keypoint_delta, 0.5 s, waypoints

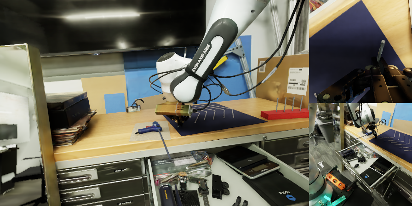R 106 274 691, 19 91 38, -92 3 39, 4. Camera 298, -2 23 97, 100 7 0

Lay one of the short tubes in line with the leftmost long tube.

R502506506492498508500496505
